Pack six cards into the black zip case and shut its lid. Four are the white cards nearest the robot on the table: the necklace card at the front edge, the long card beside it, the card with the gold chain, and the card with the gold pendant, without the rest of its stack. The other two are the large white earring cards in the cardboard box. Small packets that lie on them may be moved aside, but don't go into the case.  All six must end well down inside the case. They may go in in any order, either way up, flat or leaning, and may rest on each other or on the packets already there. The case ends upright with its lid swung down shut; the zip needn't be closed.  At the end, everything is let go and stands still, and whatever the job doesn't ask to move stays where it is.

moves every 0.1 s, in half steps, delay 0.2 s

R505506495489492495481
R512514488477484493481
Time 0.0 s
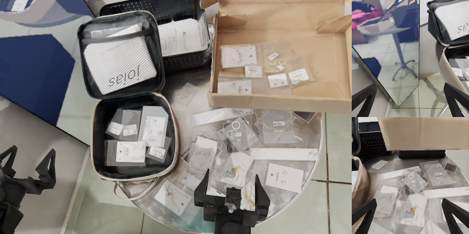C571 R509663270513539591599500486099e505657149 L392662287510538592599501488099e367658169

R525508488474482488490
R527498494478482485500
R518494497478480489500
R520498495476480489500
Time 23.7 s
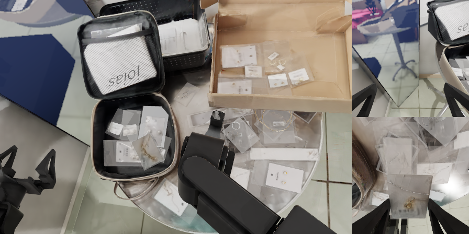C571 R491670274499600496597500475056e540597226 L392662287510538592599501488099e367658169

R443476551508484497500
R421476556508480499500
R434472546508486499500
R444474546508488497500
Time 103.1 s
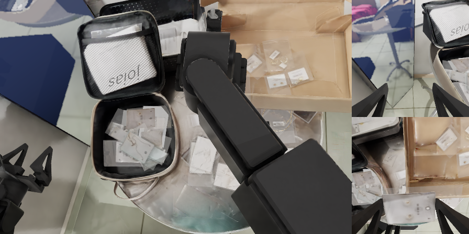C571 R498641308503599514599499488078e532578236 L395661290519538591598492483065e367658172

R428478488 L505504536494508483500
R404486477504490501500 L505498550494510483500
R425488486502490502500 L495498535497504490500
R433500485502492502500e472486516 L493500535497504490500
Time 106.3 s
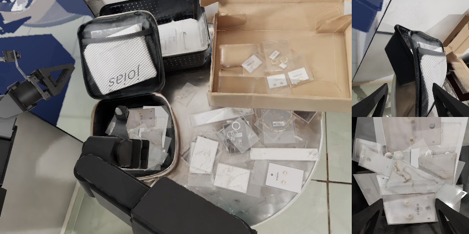C571 R447682285502599515600499491077e501608239 L412658339569525568562431462065e368636231

R487502506 L520502511
R487498506 L517504506
R487496506 L514504500
R485494506 L510506499
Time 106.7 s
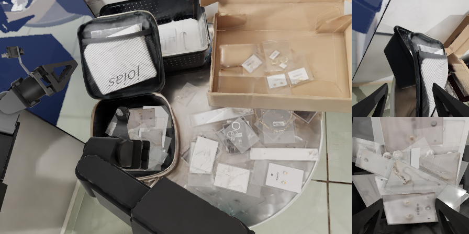C571 R447683285502599514600499491077e501609239 L414658341569525568562431462065e368634234

R485494506 L510502501
R485494506 L510502501
R489494506 L510500501
R497496505 L508498501
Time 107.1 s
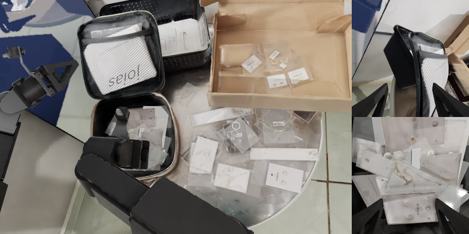C571 R446683285502599514600500491077e500609239 L414658341569526567562431463065e369634234

R501496504 L506500499
R501496504
R499496504
R499496504
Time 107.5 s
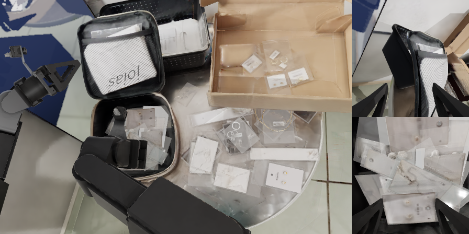C571 R445683285502599514600500491077e499609239 L415658341570526567562431462065e369634234

hold
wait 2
R500498500500500500514
R500498500500500500513
R500498500500500500510
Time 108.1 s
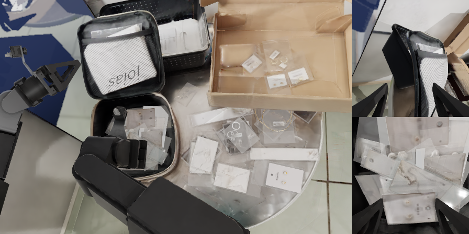C571 R445683285502599514600500491080e499609239 L415658341570526567562431462065e369634234

hold
hold
hold
hold
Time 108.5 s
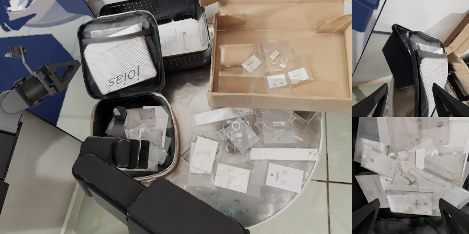C571 R445683285502599514600500491089e499608239 L415658341570526567562431462065e370633235

hold
R500476502 L520498509
R500452502 L541498516
R507428503 L555498518
R520422499 L555494516
R536428495 L544498514
R553446486 L526492500505504505500
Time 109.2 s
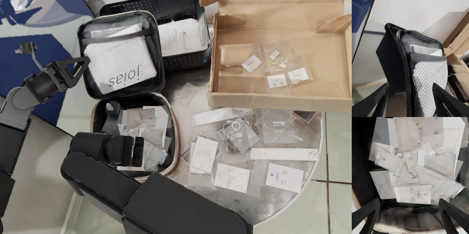C571 R444671286501599515600500490089e502603241 L424657344570525567562432461065e373631238

R562454483 L515480490512508510500
R573462475 L506468485518508514500
R552478485 L499476490513504508500
R550482483 L496478484513506508500
